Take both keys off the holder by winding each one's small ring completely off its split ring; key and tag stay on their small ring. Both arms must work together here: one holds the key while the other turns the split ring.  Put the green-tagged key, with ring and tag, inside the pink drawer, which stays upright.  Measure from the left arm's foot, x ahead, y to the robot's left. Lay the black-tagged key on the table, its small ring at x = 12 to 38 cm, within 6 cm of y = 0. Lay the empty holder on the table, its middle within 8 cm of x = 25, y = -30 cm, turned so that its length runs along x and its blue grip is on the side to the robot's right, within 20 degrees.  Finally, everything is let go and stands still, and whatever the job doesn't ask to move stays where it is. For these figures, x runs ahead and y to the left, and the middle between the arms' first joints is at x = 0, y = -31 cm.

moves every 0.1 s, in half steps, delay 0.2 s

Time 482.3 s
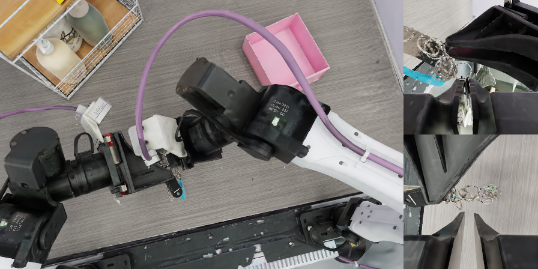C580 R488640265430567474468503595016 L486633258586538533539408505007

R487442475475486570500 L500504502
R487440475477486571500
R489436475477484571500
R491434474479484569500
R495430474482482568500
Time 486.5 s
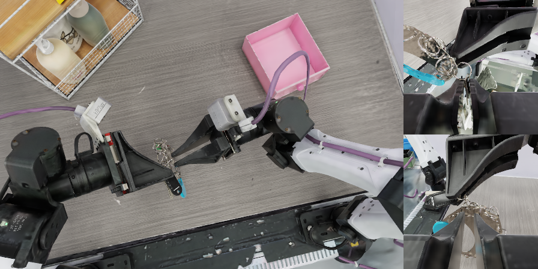C580 R486637263409487461460505591016 L485634259585540534541409507007

R493480496502498509500
R493482496503498507500
R493484496503498507500
R493488496
R492490498
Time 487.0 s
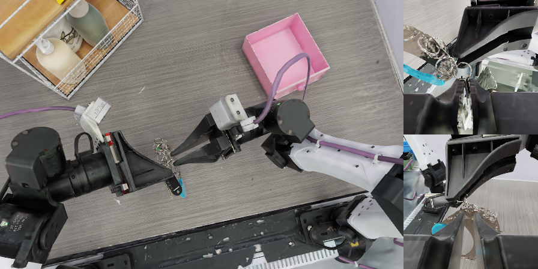C580 R486635263409485461460504592016 L485634259585540534541409507007

R494492499
R498496502
hold
hold
hold
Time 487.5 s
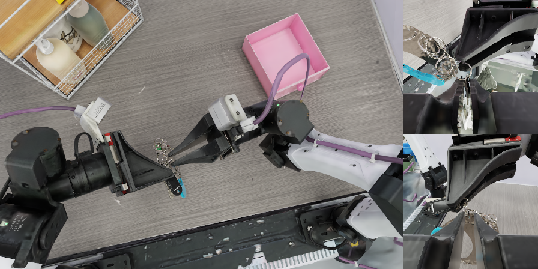C580 R485634263410484460459502591016 L485634259585540534541409507007

hold
R501500494500500500495
R501500488500500500495
R501500488500500500493
R502500490500500500494
R505502495500502498495
